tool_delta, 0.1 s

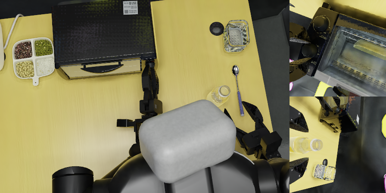R 295 1127 169, -34 42 84, 93 0 37, 59. L 19 1199 317, -3 1 100, -42 -91 0, 34. Camera 1339, 0 98 18, 100 0 0

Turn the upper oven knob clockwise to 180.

R500500500500500500501 L499500500500501533466
